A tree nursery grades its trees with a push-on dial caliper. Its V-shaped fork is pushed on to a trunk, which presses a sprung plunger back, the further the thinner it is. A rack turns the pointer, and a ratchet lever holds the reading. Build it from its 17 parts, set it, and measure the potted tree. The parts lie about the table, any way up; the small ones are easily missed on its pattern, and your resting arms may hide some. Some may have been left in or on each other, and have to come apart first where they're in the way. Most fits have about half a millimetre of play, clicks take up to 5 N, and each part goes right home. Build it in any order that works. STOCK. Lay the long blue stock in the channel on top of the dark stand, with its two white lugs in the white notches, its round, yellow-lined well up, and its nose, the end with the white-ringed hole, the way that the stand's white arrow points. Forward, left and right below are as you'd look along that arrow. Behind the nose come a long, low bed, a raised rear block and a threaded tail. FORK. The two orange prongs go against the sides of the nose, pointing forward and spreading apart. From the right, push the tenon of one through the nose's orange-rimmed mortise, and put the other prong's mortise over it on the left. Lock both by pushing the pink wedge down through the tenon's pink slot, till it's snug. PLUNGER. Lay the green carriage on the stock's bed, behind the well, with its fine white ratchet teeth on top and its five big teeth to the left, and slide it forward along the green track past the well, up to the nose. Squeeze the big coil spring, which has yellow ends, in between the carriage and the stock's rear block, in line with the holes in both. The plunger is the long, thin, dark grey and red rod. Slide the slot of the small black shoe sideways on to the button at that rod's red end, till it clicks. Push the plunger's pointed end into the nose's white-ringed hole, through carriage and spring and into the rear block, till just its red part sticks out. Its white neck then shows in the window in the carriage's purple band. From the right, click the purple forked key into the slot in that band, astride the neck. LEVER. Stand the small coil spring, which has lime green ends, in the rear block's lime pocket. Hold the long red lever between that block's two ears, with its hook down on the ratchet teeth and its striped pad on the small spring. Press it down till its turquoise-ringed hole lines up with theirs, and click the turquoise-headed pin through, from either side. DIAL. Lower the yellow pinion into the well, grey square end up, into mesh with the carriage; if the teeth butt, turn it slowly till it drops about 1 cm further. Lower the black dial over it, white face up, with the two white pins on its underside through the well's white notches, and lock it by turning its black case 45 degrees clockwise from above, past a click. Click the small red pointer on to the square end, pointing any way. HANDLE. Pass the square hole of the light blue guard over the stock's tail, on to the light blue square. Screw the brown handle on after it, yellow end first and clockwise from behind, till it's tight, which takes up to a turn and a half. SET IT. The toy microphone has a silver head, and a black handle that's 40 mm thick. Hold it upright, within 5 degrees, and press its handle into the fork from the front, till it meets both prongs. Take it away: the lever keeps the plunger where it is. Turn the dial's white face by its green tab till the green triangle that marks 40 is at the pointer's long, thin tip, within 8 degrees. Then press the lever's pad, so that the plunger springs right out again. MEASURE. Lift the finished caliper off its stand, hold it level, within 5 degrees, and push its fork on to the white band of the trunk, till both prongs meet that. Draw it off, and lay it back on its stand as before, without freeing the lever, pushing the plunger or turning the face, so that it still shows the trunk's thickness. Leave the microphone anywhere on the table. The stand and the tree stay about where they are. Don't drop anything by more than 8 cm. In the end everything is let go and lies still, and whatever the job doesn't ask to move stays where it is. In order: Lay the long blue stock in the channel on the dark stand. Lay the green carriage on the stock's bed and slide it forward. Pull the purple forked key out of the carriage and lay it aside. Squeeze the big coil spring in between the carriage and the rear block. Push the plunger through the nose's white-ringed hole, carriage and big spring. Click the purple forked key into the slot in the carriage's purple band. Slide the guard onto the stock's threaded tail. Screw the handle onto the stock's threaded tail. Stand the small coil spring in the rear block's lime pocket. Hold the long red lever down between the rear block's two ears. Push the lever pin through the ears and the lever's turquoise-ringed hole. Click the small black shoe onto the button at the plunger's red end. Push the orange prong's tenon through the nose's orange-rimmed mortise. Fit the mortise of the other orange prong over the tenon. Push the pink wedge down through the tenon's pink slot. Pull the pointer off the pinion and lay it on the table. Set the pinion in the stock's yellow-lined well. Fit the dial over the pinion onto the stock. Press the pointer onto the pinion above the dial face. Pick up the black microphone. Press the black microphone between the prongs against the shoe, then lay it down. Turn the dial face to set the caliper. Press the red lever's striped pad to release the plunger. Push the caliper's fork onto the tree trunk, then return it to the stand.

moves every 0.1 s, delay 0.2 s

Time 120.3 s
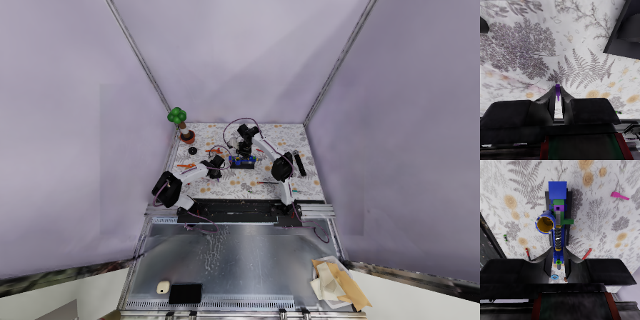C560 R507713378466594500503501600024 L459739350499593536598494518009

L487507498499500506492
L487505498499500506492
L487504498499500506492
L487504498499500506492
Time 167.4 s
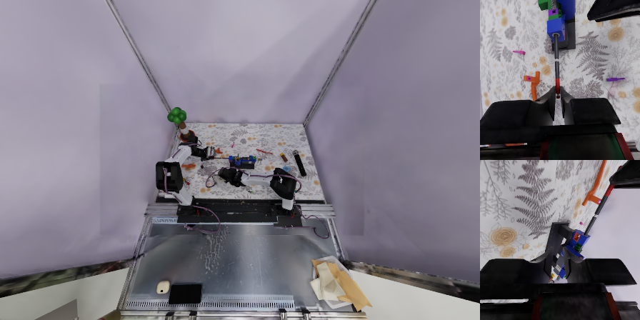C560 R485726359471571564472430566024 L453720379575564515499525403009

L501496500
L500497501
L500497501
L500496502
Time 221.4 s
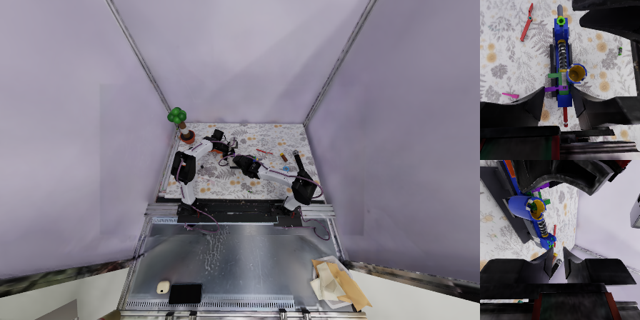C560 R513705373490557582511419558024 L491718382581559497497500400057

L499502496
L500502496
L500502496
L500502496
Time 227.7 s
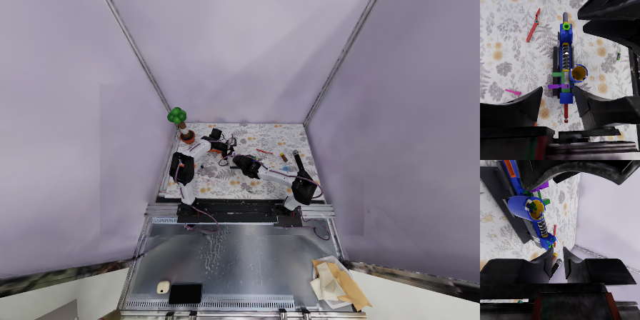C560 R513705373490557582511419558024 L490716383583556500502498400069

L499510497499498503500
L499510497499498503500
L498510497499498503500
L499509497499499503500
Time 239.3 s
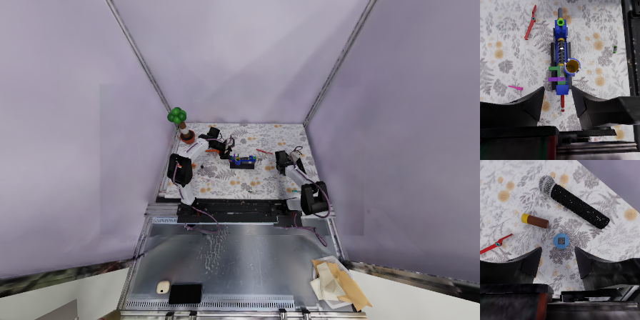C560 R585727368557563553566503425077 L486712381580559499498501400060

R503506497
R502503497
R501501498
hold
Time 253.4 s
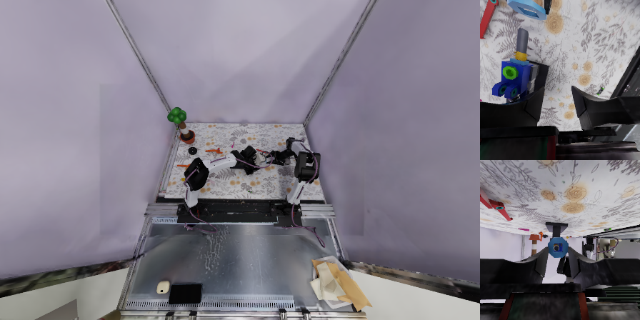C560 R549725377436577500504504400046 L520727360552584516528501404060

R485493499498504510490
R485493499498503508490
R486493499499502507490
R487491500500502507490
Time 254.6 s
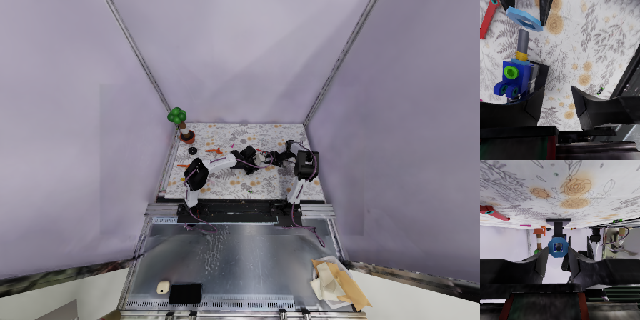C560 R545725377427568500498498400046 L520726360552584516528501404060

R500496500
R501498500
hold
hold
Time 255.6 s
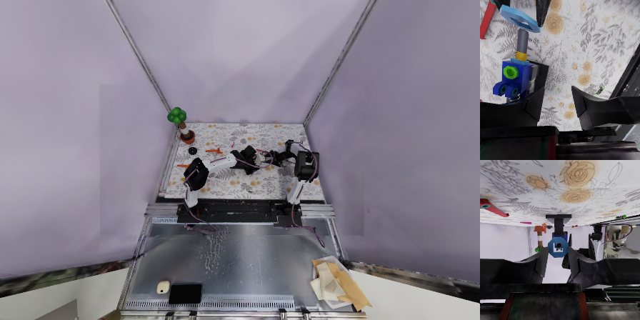C560 R544723377426567502496499400046 L520726359552584516528500404060

R489503502
R492503503
R493503502
R494503502
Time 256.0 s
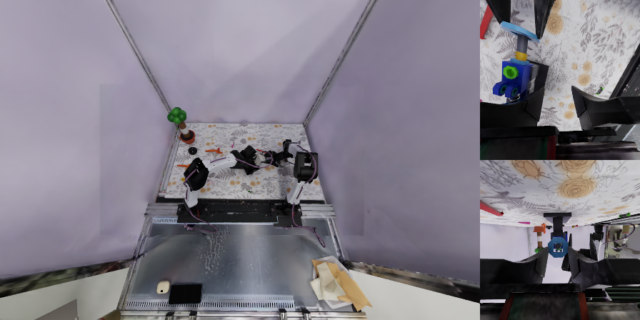C560 R540723377426567501496498400046 L520726359552584516528500404060

R493503501
R493503500500500498490
R495503501
R498503501
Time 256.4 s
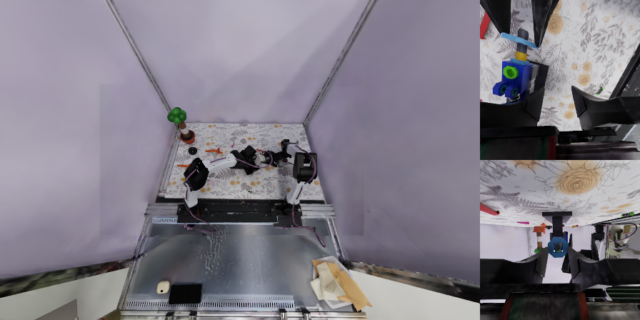C560 R537723377426567501496497400046 L520726359552584516528500404060

R500503502
R501503501
R501503501
R501503501
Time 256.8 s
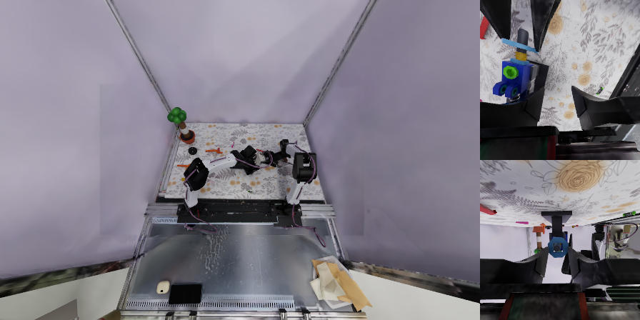C560 R536723376426567501496497400046 L520726359552584516528500404060

R501503501
R501503501
R502503500
R501502500
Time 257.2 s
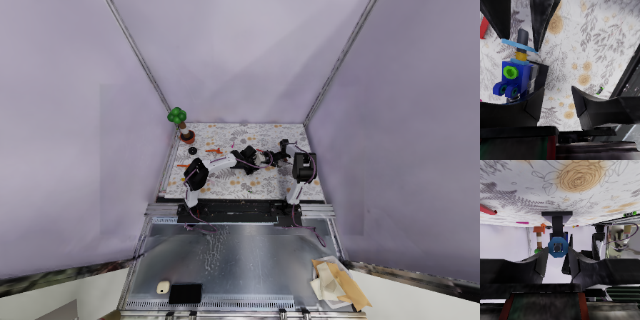C560 R536723377426568501496497400046 L520726359552584516528500404060

hold
hold
hold
hold
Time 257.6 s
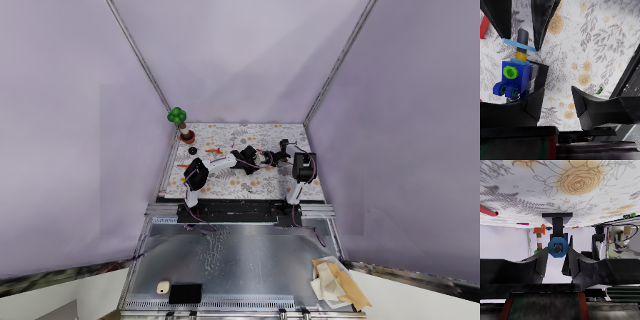C560 R536724377427569501496498400046 L520726359552584516528500404060

R498500500
R496500501
R497500501
R498500501
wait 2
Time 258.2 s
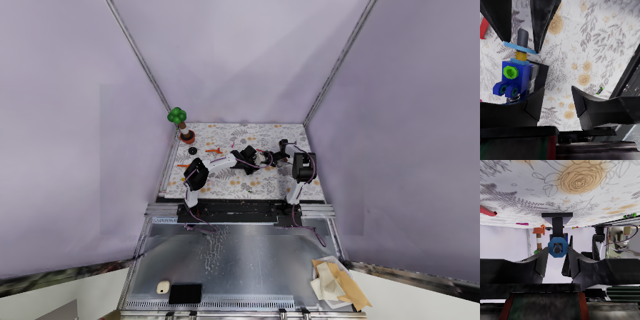C560 R535724377427569501496498400046 L520726359552584516528500404060

hold
R499500501
R498500501
R497500501
R496500501
R495500501
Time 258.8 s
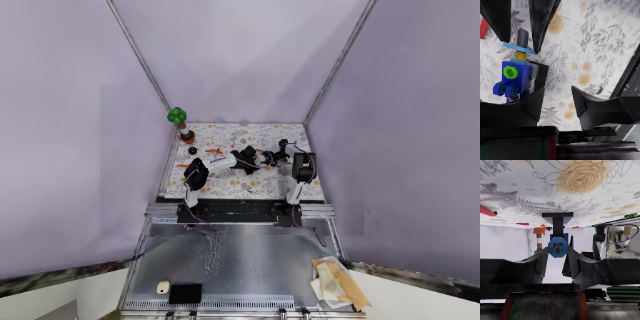C560 R535724377427569501496498400046 L520726359552584516528500404060

R495500501
R495500500
R495500499
R497500499
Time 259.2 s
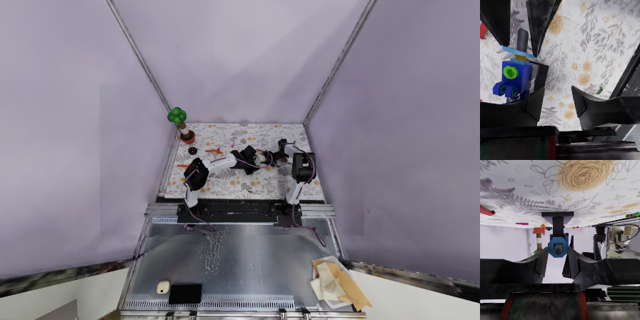C560 R534724377427569501496498400046 L520726359552584516528500404060

hold
hold
hold
hold
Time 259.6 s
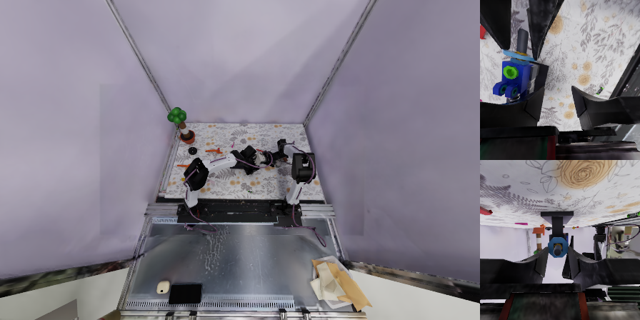C560 R533724377427569501496498400046 L520726359552584516528500404060

R499500500
R498500501
R497500501
R496500501
R496500501
R496500501
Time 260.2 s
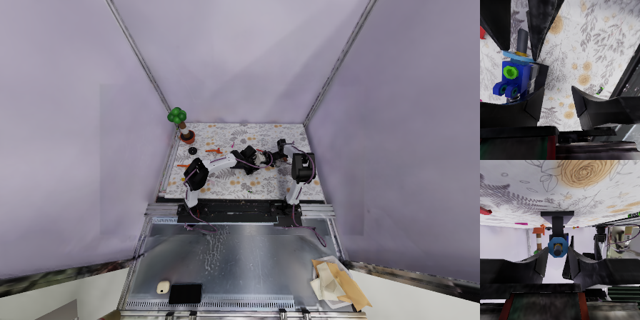C560 R532724377427569501496498400046 L520726359552584516528500404060

R496500500
R495500500
R496500500
R496500500
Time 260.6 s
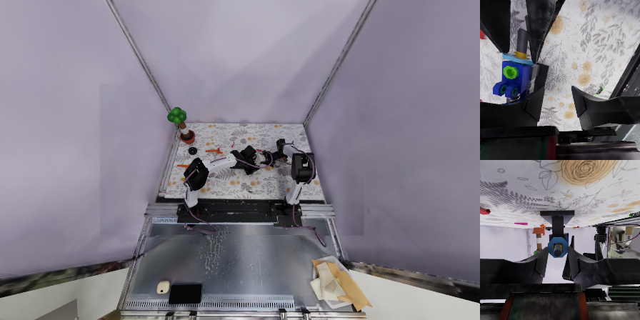C560 R531724377428569502495497400046 L520726359552584516528500404060

R496500500
R496500500
R496500500
R496500500
R496500500
R496500500
R496500500
R497500500
R497500500
R497500500
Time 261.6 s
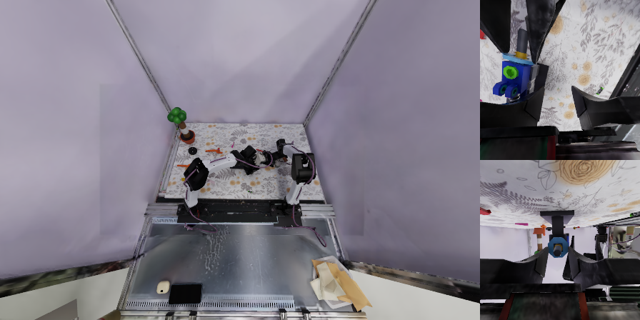C560 R531724377428569502495497400046 L520726359552584516528500404060

R496500500
R497500500
R497500500
R497500500
R497500500
R497500500
R497500500
R497500500
R497500500
R497500500
R497500500
R497500500
R497500500
R497500500
R497500501
R497500500
R497500500
R497500500
R497500500
R497500500
R497500500
R497500500
R497500501
R497500500
R497500500
R497500500
R497500500
R497500500
R497500500
R497500500
R497500500
R497500500
R497500501
R497500500
R497500500
R497500500
R497500500
R497500500
R497500500
R497500501
R497500500
R497500500
R497500500
R497500500
R497500500
R497500500
R497500499500498500490
R497500499
R497500499500498499490
R497500499
R497499499501497498490
R497499499501497499490
R497499499501497499490
R497499499
R497499499
R497499499
R497499499
R497499499
R497499499
R497499499
R497499499
R497499499
R497499499
R497499499
R497499499
R497499499
R497499499
R497499499
R496499498
R496499498499497500490
R497499498498498500490
R501499498496499500490
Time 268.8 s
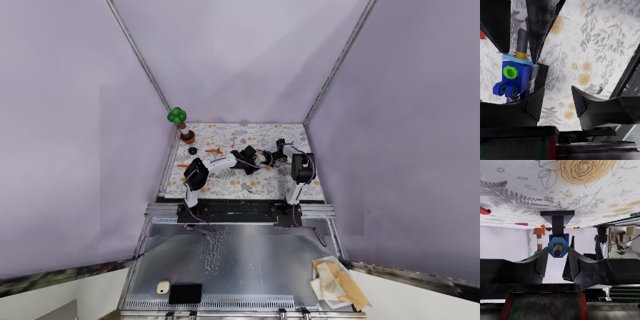C560 R531724377428570502495498400046 L520726359552584516528500404060

R501499500497499500490
R501499502
R500499503500499502490
R499499503502499502490
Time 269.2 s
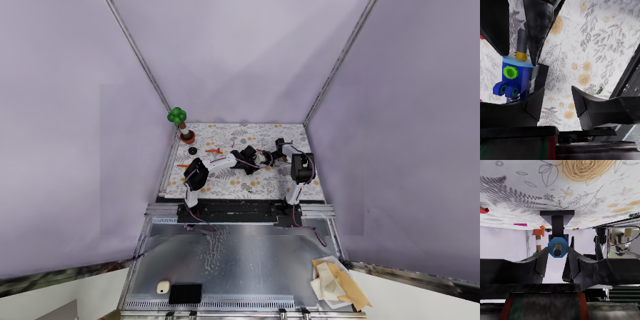C560 R530724377430571501496498400046 L520726359552584516528500404060

R499499502504499502490
R500499501505500502490
R500499499504500502490
R500500497503500502490
R501499497500500502490
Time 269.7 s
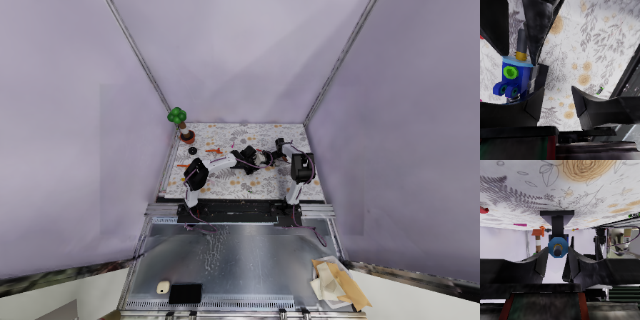C560 R530724377430571501497498400046 L520726359552584516528500404060

R501499498498500502490
R501499499498500502490
R501499499498500502490
R501499500498500502490
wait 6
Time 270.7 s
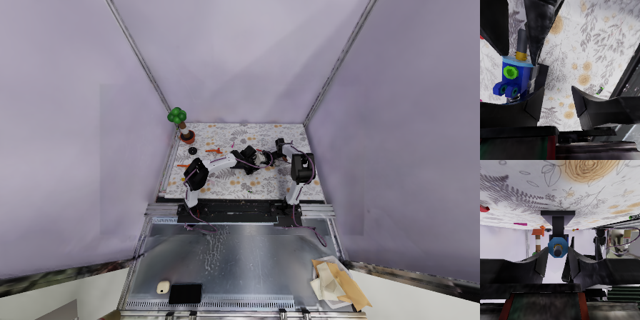C560 R530724377430571502497499400046 L520726359552584516528500404060

hold
hold
hold
hold
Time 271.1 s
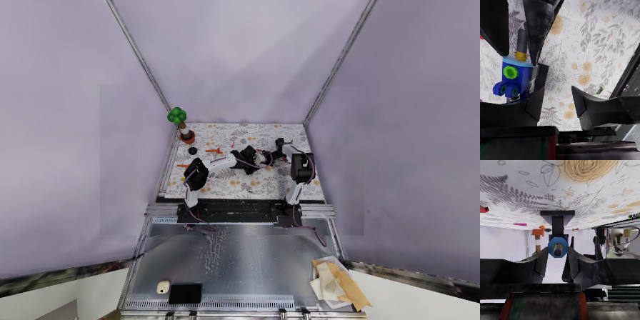C560 R530724377430571501497499400046 L520726359552584516528500404060

R500499500
R498499500
R498499499
R498500499
R497500499
R497500499
R497500499
R497500499
R497500499
R497500499
R497500499
R497500499
R498500499
R498500499
R498500499
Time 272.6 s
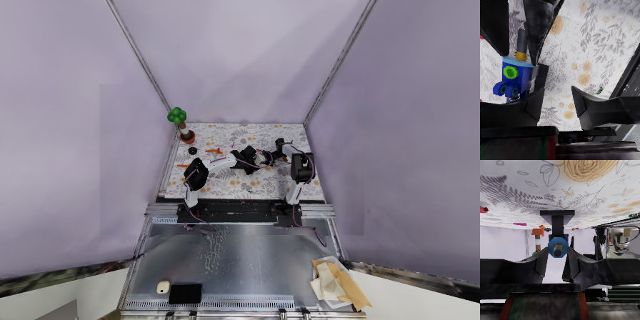C560 R530724377429571501497498400046 L520726359552584516528500404060

R498500499
R498500499
R498500499
R498500499
R498500497499499500515
R498500495499499500515
R503495494498499500514
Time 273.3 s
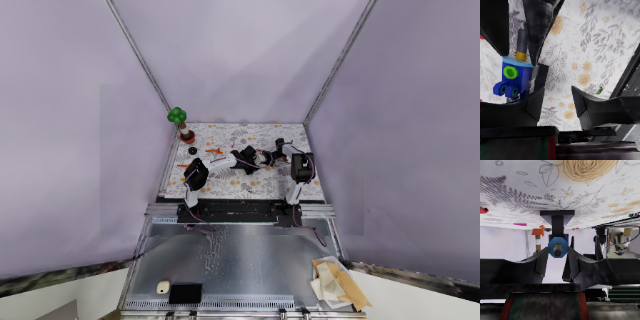C560 R530724377429571501497498400046 L520726359552584516528500404060

R512492494497500498500
R523485501499502496500
R527477506502503495500
R525479505502502495500
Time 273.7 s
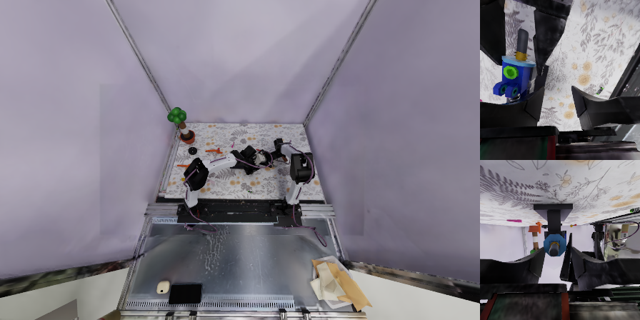C560 R527722376426567498500497400059 L520726359552584516528500404060

R521485503503501495500
R516491499502500495500
R514494499502501495500
R514494501503501494500
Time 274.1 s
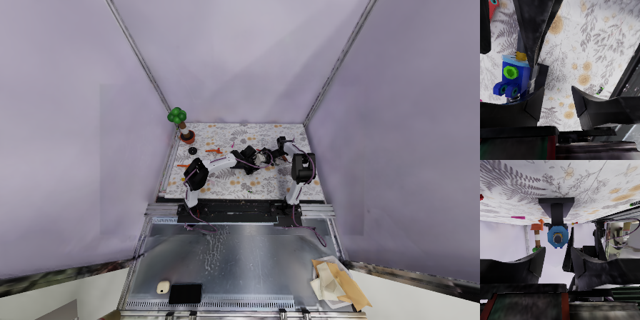C560 R531718377426567499498496400059 L520726359552584516528500404060

R514495502503501494500
R513496502503501494500
R510499502502501495500
R506503500501500496500
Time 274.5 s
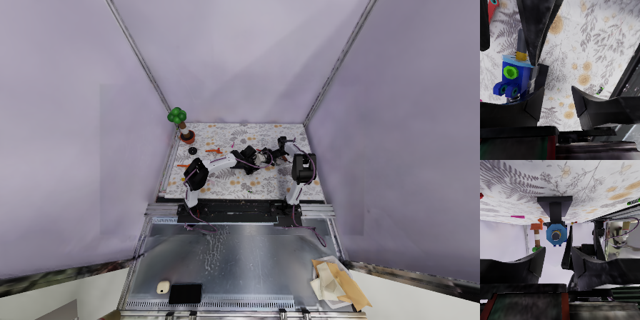C560 R532716377426567499498497400059 L520726359552584516528500404060

R503504500
R501503501
R500502501
R499502501
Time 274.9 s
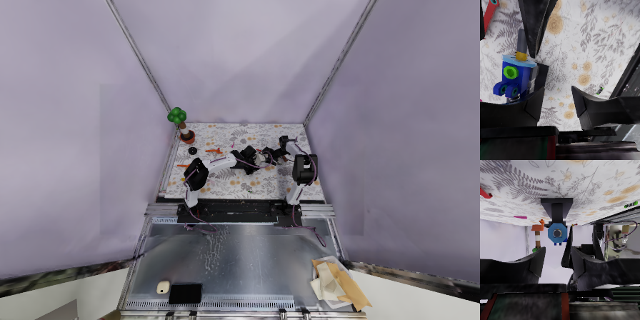C560 R534716377429570500498498400059 L520726359552584516528500404060

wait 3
R502502500502497498500
R505504499505494496500
R509505498507492494500
R511507497508490493500
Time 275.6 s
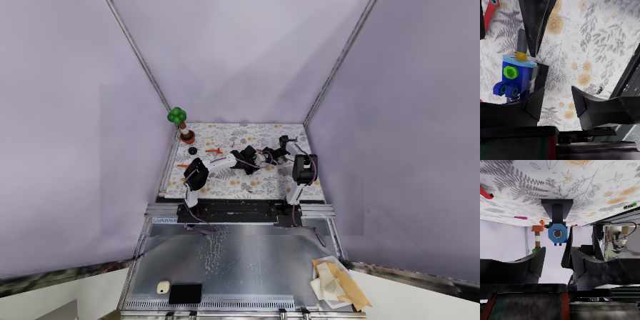C560 R534716377429571501499500400059 L520726359552584516528500404060

R516508498511488491500
R519508501514485489500
R522508503516484488500
R523509504517483487500
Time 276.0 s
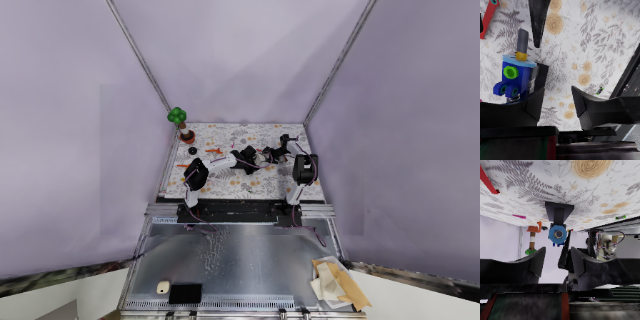C560 R537716377434575502508510401059 L520726359552584516528500404060

R523511503516482487500
R523511502516482487500
R524510503517482487500
R524511503517482486500
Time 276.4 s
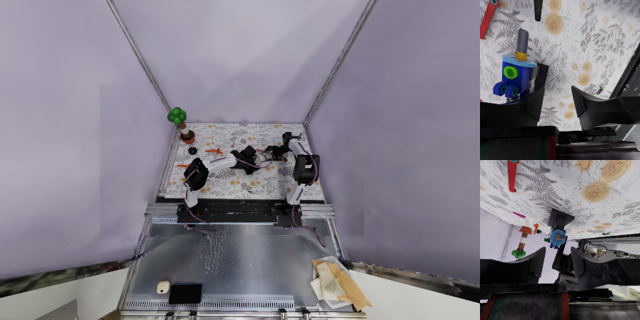C560 R543717379442581507525526406059 L520726359552584516528500404060

R524509505518482486500
R524506507520482486500
R524503510522481486500
R525501512523481486500
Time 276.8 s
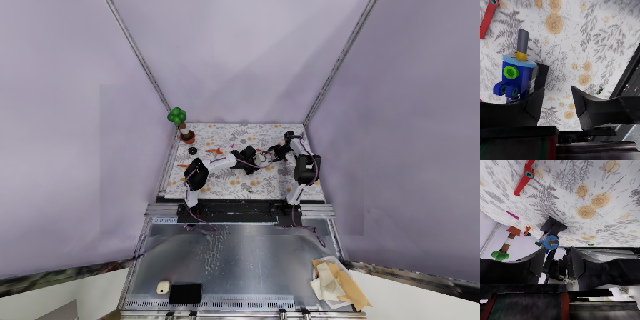C560 R549719378450586509542534416059 L520726359552584516528500404060

R525499512524481486500
R525499512524481486500
R525500511524482486500
R525502510524482486500
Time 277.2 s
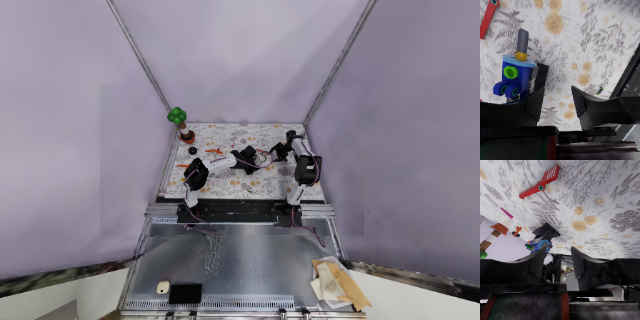C560 R555720380457589517560542431059 L520726359552584516528500404060

R524504508523482486500
R524504509523482485500
R524503511523481485500
R524502512523481485500
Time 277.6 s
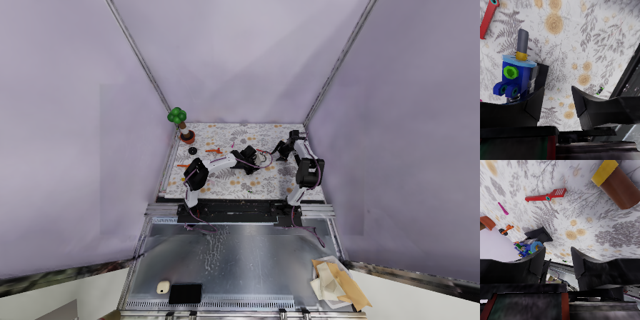C560 R561720382463589528574546451059 L520726359552584516528500404060

R525502513524481485500
R524502512524482485500
R524502512524482485500
R524500513524481485500
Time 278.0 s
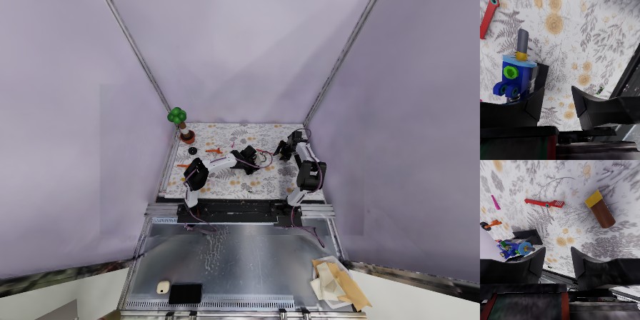C560 R567721383468587538586544473059 L520726359552584516528500404060

R524499515525481485500
R523499515525481485500
R521498514525481486500
R519496514525480486500
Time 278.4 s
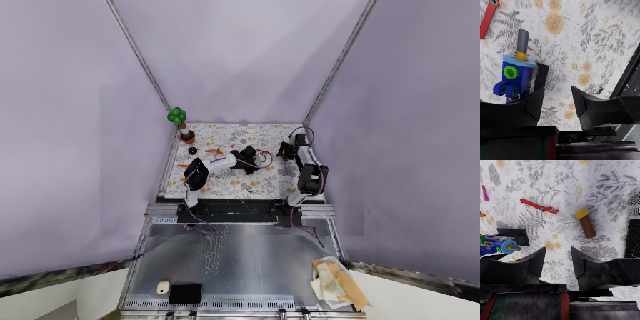C560 R574722384471583548593536494059 L520726359552584516528500404060

R518495515526480487500
R517494515526479487500
R515494515526479487500
R513494515526479487500
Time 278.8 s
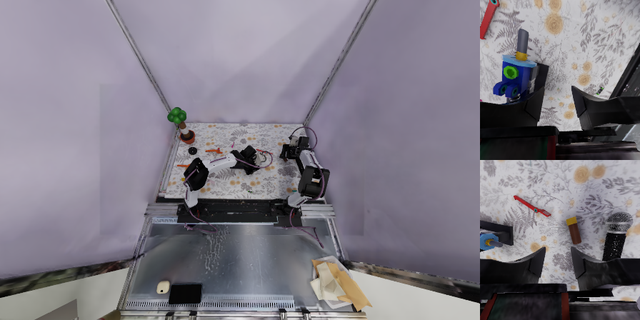C560 R580723385472577558596524515059 L520726359552584516528500404060

R512495514525481487500
R512496514524483488500
R508499514519488492500
R505501514514492495500
